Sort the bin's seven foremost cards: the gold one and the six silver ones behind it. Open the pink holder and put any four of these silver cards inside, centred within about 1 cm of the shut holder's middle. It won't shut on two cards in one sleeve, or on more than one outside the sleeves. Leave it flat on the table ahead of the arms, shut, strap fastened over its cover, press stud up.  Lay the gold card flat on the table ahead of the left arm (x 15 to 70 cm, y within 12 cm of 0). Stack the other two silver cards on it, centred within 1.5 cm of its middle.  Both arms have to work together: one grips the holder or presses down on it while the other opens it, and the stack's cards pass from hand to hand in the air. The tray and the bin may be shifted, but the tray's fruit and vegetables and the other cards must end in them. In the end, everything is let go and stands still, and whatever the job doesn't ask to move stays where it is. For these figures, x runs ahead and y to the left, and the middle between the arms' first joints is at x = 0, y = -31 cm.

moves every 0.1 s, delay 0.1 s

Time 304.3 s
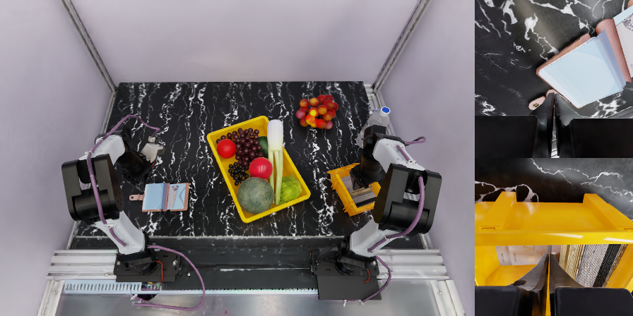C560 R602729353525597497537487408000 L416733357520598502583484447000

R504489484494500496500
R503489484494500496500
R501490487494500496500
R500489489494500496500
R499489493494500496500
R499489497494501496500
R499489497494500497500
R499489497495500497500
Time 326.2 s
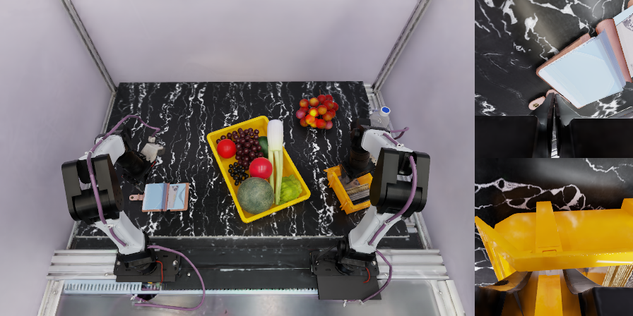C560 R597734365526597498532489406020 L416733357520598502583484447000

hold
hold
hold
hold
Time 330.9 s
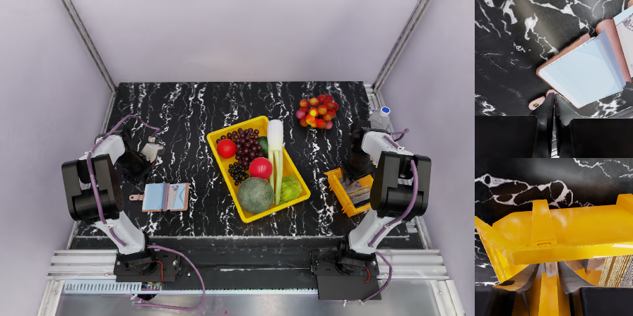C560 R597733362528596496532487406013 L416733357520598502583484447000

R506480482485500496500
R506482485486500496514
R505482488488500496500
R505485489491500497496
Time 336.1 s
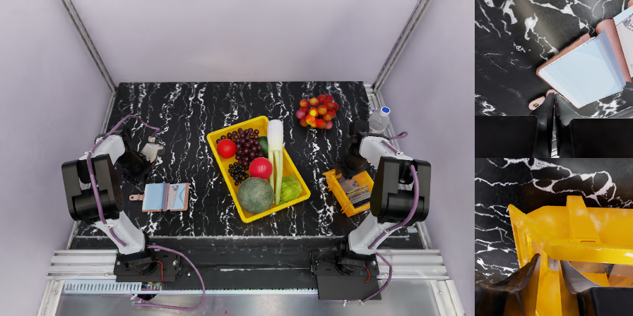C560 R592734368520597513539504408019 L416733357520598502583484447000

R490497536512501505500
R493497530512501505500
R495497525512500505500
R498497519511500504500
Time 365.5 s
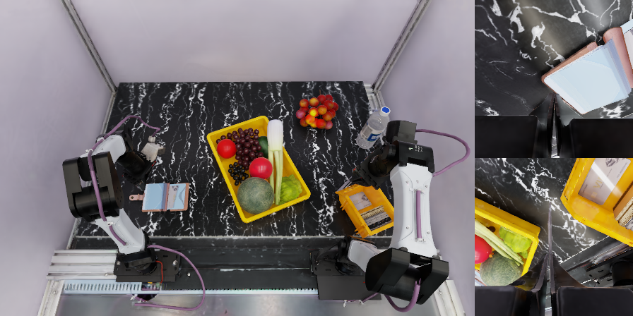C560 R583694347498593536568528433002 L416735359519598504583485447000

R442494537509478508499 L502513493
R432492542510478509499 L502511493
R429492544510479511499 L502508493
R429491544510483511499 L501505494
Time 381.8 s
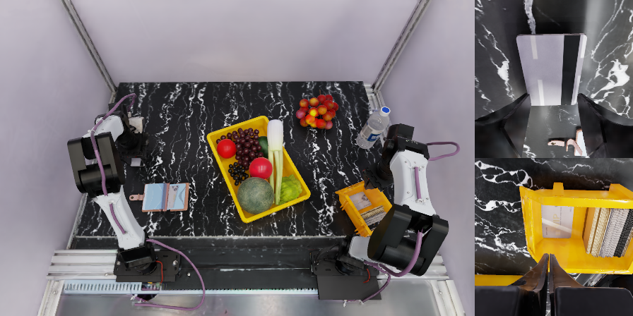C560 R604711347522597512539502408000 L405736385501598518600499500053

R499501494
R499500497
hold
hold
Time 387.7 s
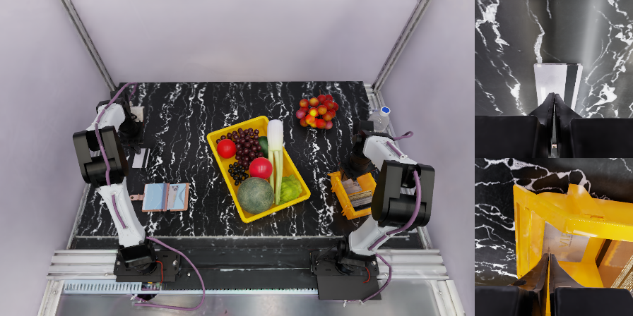C560 R594731363522597507538498408000 L405733396500599517600500500000

R501496492492501496500
R501495494495500497500
R501496494497500497500
R501496495498500498500
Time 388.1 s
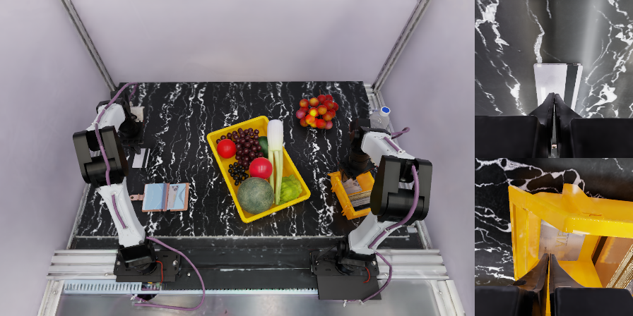C560 R594731363524597502538492408000 L405733396500599517600500500000

R501496496498500498500
R501496497
R500497499
R500497500
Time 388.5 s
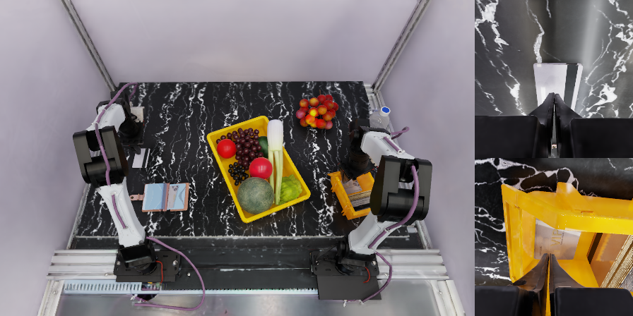C560 R595730362525597500538490408000 L405733396500599517600500500000

hold
hold
hold
hold
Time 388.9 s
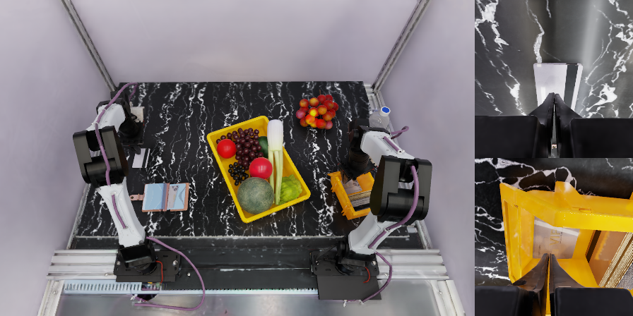C560 R595730361526597499537489408000 L405733396500599517600500500000

R504503502503504500500 L502503501
R507506503505507501500 L503507502
R510510504506510502500 L503509502
R512513503507512502500 L504510503
R509513499505510503500 L504511503
R504511498504507503500 L504513502
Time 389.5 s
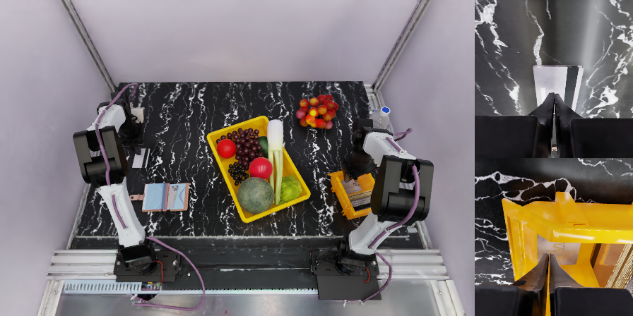C560 R597731363526596501530493405000 L405735396500598518600500500000

R500510499503503503500 L503514501
R499511499502502503500 L503515501
R498513497501501503500 L503513501
R498514496501501503500 L503511501
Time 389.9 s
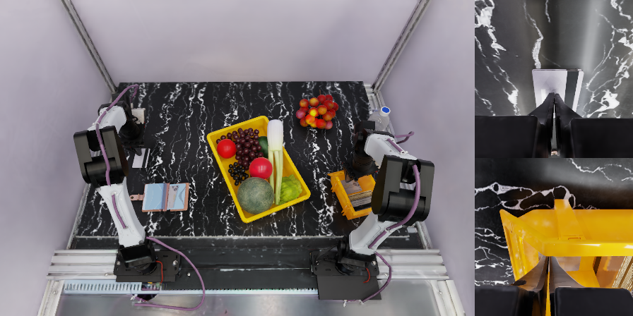C560 R598732363527596503527495404000 L405736396500598518600500500000

R498516495500501503500 L503511497
R498517495500501503500 L503510494
R498515496500501503500 L503510491
R498514495499501503500 L503506491
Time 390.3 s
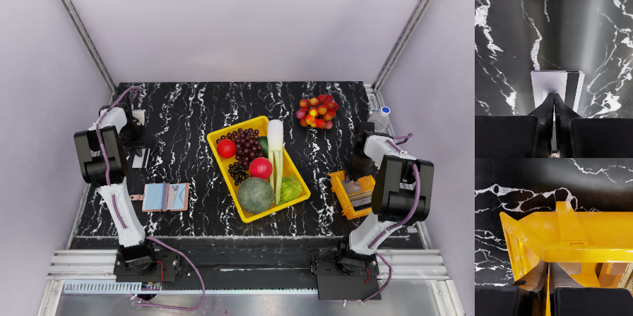C560 R598734364527596504527496404000 L405737395500598518600500500000

R498513492499501503500 L503506488
R499513489498501503500 L503506485
R499513486498501504500 L503506482497500499500
R500511485499501503500 L502506481496500499500
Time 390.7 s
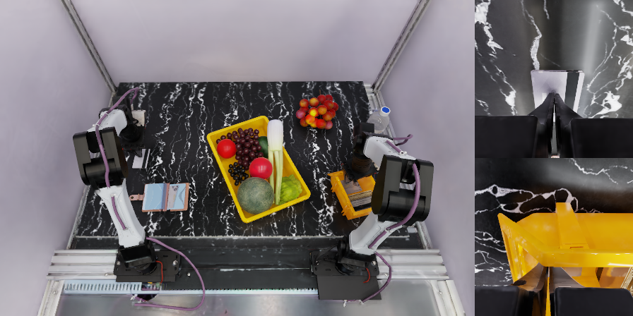C560 R598735363527596504527496404000 L405737395499598521600501500000

R501509486499501503500 L503506480496500499500
R500507487500501503500 L503506480495500499500
R501507485500500503500 L503507479495500498500
R500507484500500503500 L502507479495500498500
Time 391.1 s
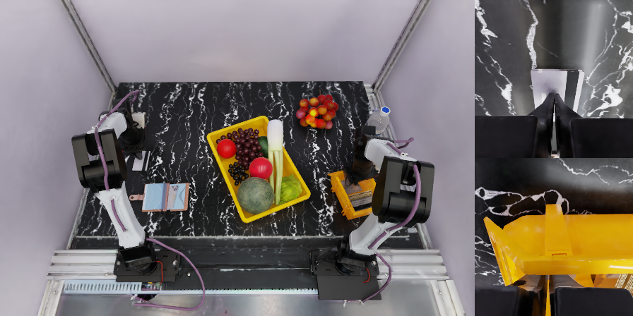C560 R599736361527596503526496403000 L406737392499598522600501500000

R500507484499499503500 L501506482495500499500
R500507485499499503500 L501506484495500499500
R500507485499498503500 L500502487495500499500
R500507484499499503500 L500498488495500499500
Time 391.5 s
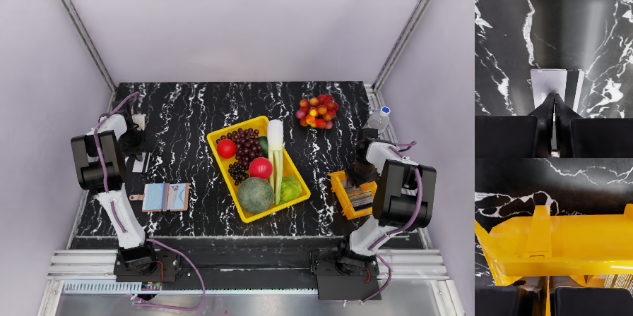C560 R600736359527596503525496403000 L406737390499598522600501500000

R499507486499498503500 L500495485495500499514
R498507489499498503500 L500492484496500499510
R497503492499498503500 L500491481496500499524
R496498494499499503500 L499490481497500499514
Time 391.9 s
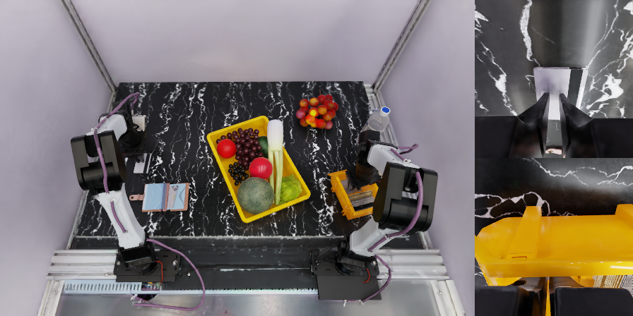C560 R601736357527596503525496403000 L407737388500598519600500500014

R496495495498499503514 L498488482498500499526
R496492497498499503507 L497487484500500500516
R496490501496499502512 L497486484500501500527
R496490503495499501500 L497487484501501500517
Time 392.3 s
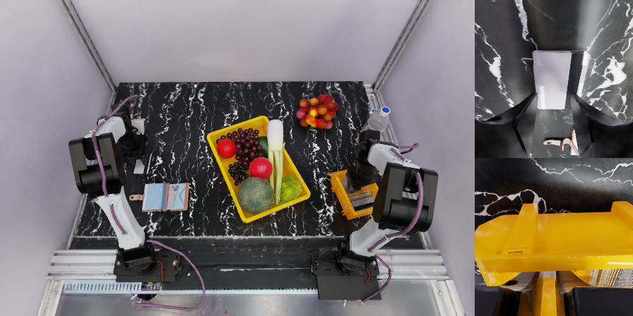C560 R600734356527596501525494403008 L407736383500599517600499501041

R496492502493499501514 L497487486501501500527
R495496499490499500509 L497488485500501500516
R496499495488500500515 L497490491501501500511
R497499495488501499510 L497492494
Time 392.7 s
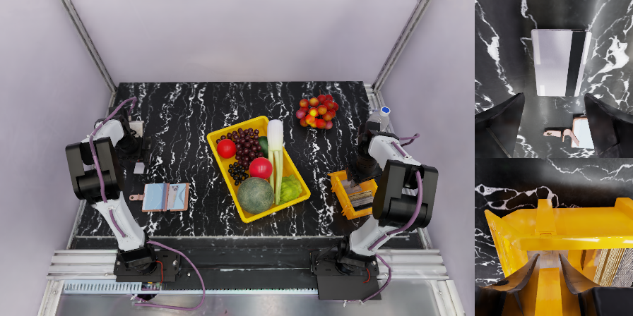C560 R600730360527596499526492404021 L407734380500599517600500500069

R498501494491501499507 L497493496
R499503492493501500500 L498494497
R499505491494500500500 L498494497
R500505493495500500500 L498494497
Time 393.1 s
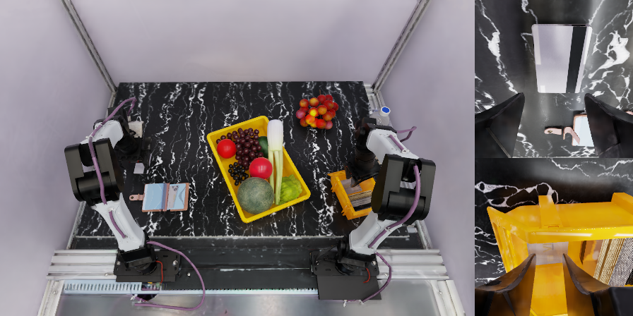C560 R599729360528596494526486404029 L407733379500598517600500500070

R500505495496500500500 L499496497
R500505496497500501500 L500498498
R499504497
R499503498
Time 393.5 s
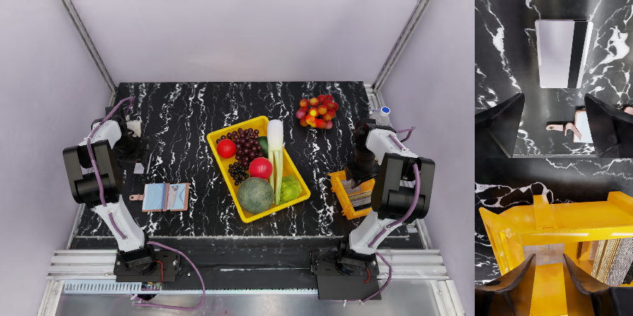C560 R599729359528596491525484405029 L406732378500598518600500500070

R500502498
hold
hold
hold
L501502505499500500486
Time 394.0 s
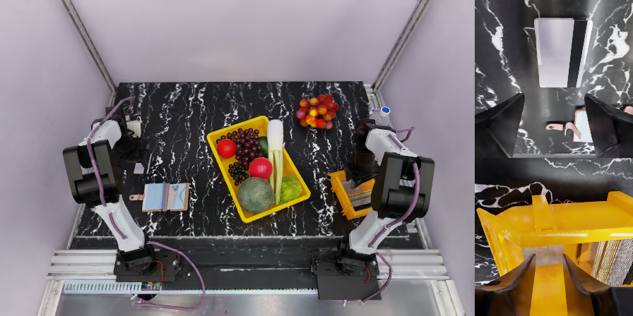C560 R599730359528596490525483405029 L406732378501598518600499500070

L502503510499500500486
L503504514500500500476
L503504520500500500485
L503506522500499500475
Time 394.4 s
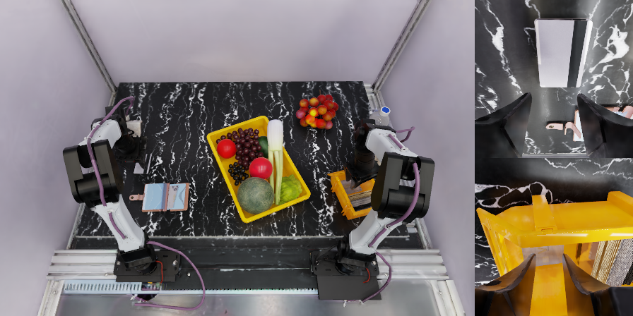C560 R599730359528596490525483405029 L406732379501598518600499500048

L504507523500499500484
L506508522499499500475
L506507522499499500485
L506507522499499500476
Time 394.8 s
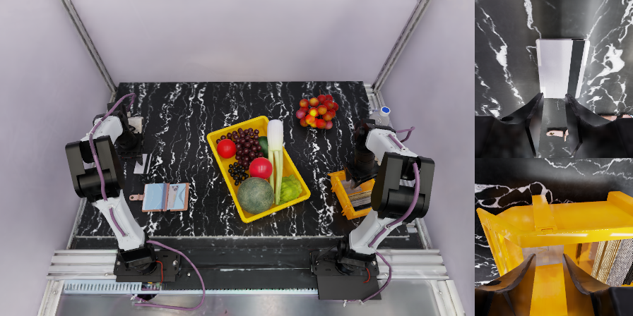C560 R599730359528596490525483405029 L406732384501598518600499499020

L506507520499499500485
L505506516499499500492
L505506512
L504508509
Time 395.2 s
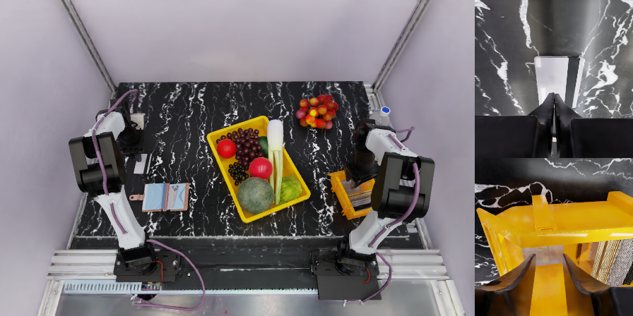C560 R599730359528596490525483405029 L407733388501598518600499499000

L504511508
L503514508
L503516508
L503517509
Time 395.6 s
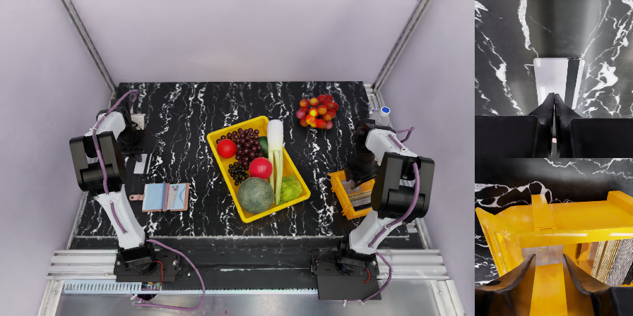C560 R599730358527596490526483405029 L407734388501599517600499499000

L503518509
L504519508
L504521506
L504519504
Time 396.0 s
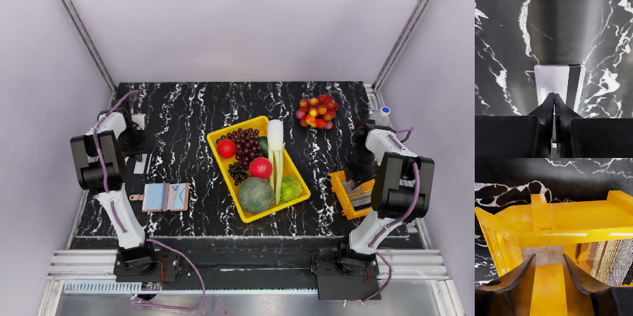C560 R599730358527596490526483405029 L407736389501598518600499499000

L504517504
L504514504
L504513505
L504513504
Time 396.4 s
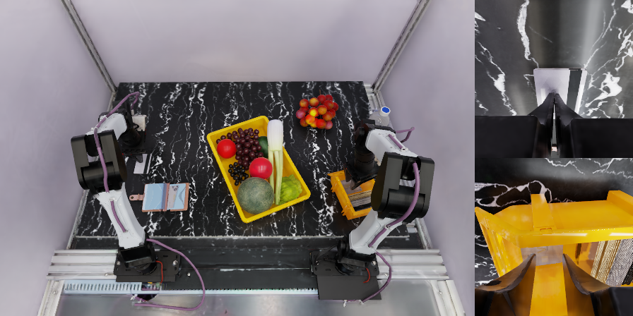C560 R599730358527596490526483405029 L407737389501598518600499499000

L504513504
L504511503
L503511503
L503510503
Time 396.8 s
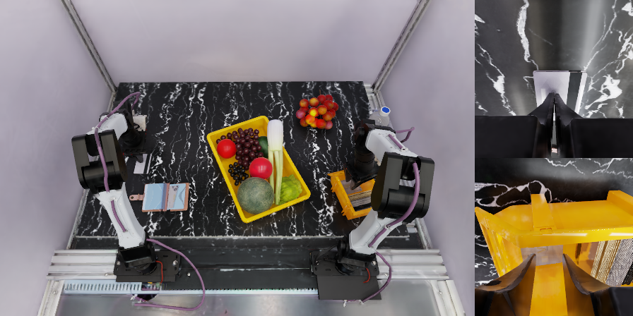C560 R599730358527596490526483405029 L407737389500598518600500500000

L503510503
L504510503
L503510503
L503510503
L503510503
L503510503
L503510503
L503510503
R499501503503500500493 L503506503
R499503505505500501493 L503501503
R499504507508501501486 L503497503
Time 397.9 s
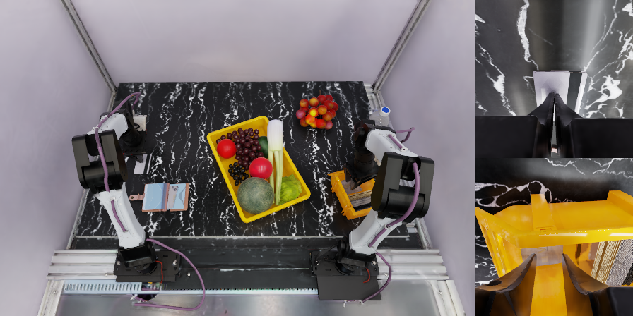C560 R599730358527596490526483405026 L407737389500598518600500500000

R499503510510501502491 L503493502
R499501513512501502487 L503490500499500499514
R500498516513501502493 L502488497499500499509
R501497516513501502487 L502487492500500499523
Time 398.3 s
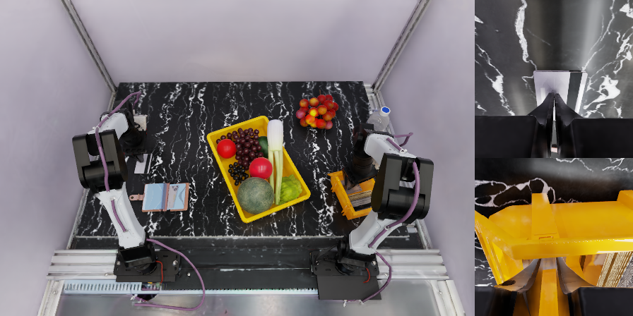C560 R598734358525597494526488404010 L408737389500599517600500500006

R502497515512501502493 L501486489500500499513
R502496512510501501500 L501485486501500500527
R503495510508500500500 L501484483501500500517
R503496508506500500500 L500483482502500500528
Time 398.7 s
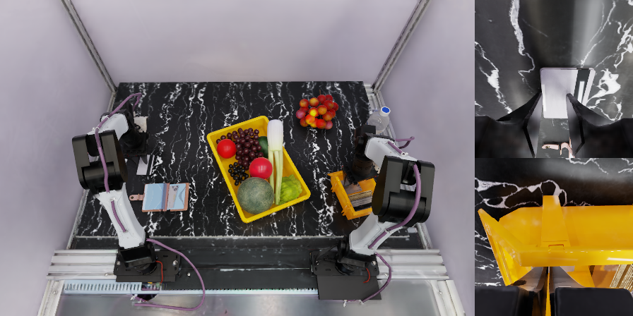C560 R597735360523597501526495403000 L408737386501599515600499500033

R503498507505500500500 L498482484503500500517
R503501506504501500500 L497480486504500500527
R503503505504501500500 L497479489504500500516
R503504505503501500500 L496480494505500501511
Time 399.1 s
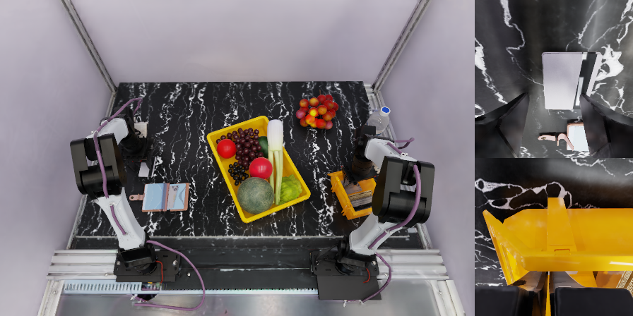C560 R597736361523597503526497404000 L410737380501599513600499500064

R503506504503501500500 L495483498505500501500
R503508504503501500500 L495485499504500501500
R503511504503501500500 L494486501504500501500
R503511504 L494485502504500501500
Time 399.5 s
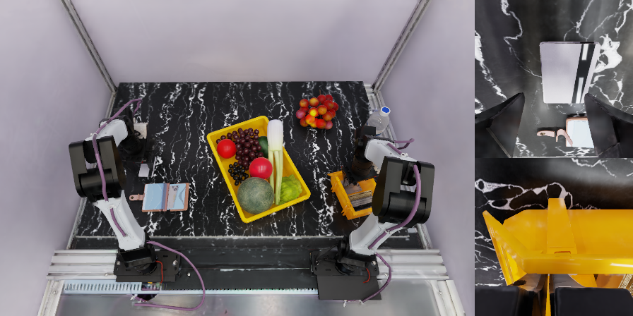C560 R597736361523597504526498404000 L410736379501599513600499500069

R503510504 L494485502504500501500
R503510504 L495486501504500501500
R503510504 L496490501503501500500
R503510504 L498495499
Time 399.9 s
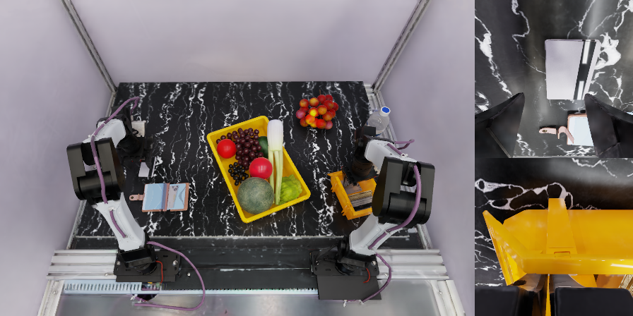C560 R597736361523597504527498404000 L409733380500599517600500501069

R503510504 L500501498
R502510504 L501503498
R503510504 L502503498
R503510504 L502503498
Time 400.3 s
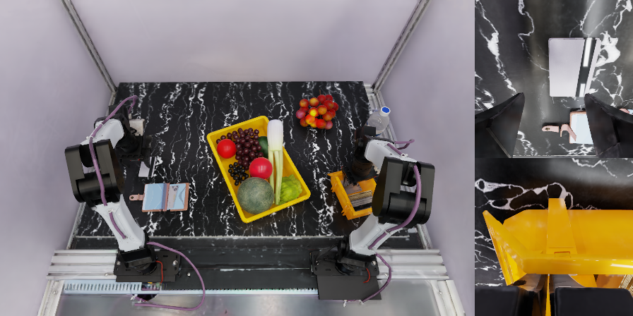C560 R597736361523597504527498404000 L408731380500598519600500500069

R503510504 L501503498
R503510504 L501503499
R503510504 L501503499
R503510504 L501503499
R503510504 L500503499
R503510504 L500503500
R503510502 L500502500
R504510499 L500502500
R504510497 L500502500
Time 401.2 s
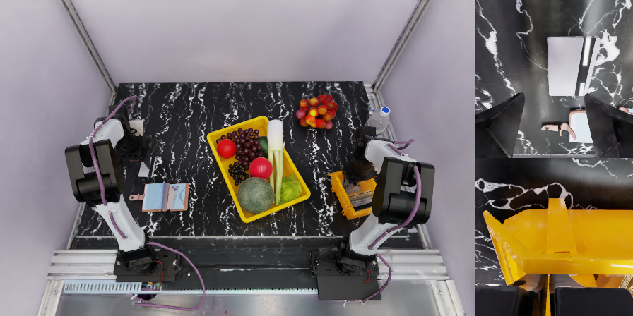C560 R597736361523597505527498404000 L408731379501598518600499499069

R505510495 L500502500
R506510493
R506510490
R507510488
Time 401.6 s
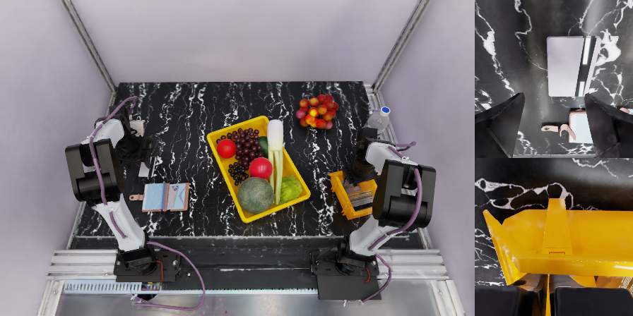C560 R597736361522597508527502404000 L408732379501599517600499499069

R507510486497501498500
R508510483496501498500
R508510481495501498500
R509510479495501498500
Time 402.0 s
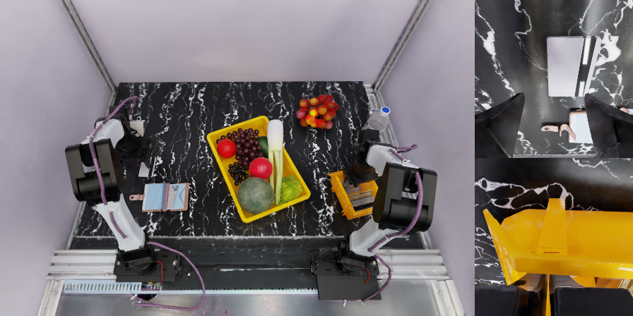C560 R597736361521597511526505404000 L408732379501599517600499499069

R509510477494501497500
R509510477493501497500
R509510478492501497500
R509510479491501497500
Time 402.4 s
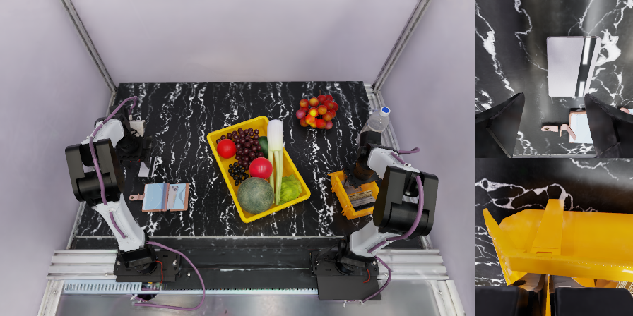C560 R598736361521597514526508404000 L408732379501599517600499499069

R508510479491501497500
R508510479491501497500
R508510479491501497500
R508510479491501497500
R508510479491501497500
R508510479491501497500
R508510479491501497500
R508510479491501497500
R508510479491501497500
R508510479491501497500
R508510479491501497500
R508510479491501497500
R500500500500500500500
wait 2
R500501497
R500497497
R500493498
R500491499500500500500
R500489501502500500500
R500489504505501501500
R500490508507501501500
R501491511510501502500
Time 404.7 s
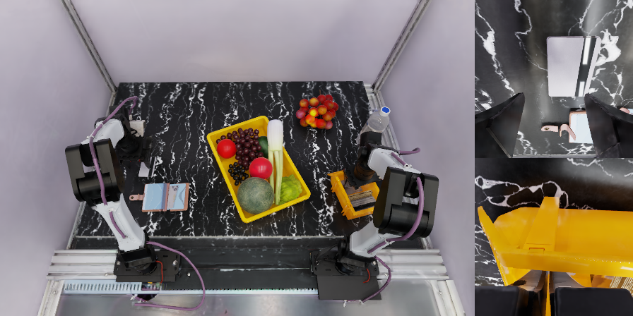C560 R597735360520597513526508404000 L408732379501599517600499499069

R502493512511502502500
R502496512510502501500
R502498513509501500500
R502497513507501500500
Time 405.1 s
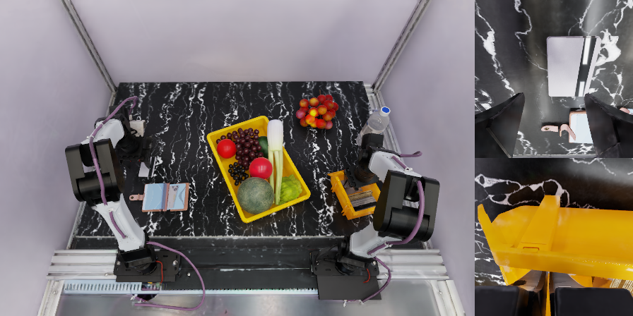C560 R597736360518597517526512404000 L408732379501599517600499499069

R502496512507501500500
R502496511506501500500
R502496510505501500500
R502496509505501500500
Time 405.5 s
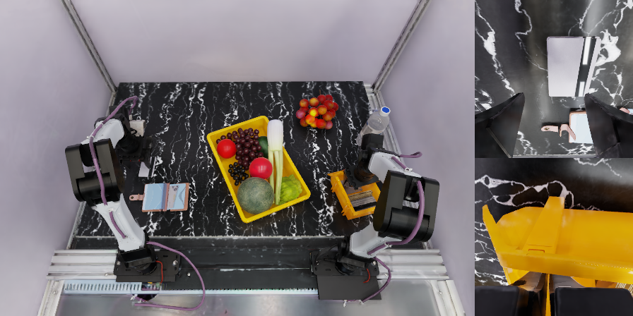C560 R597736361518597519526514404000 L408732379501599517600499499069

R503496509505501500500
R502496508504501500500
R502497505503501500500
R501497503
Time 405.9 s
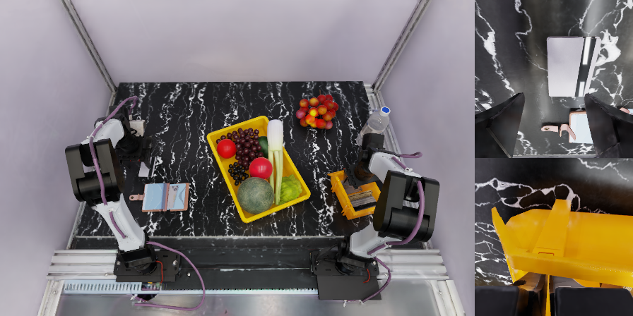C560 R597735363518596521525516405000 L408732379501599517600499499069

R501497501
R501498500
R501498500
hold
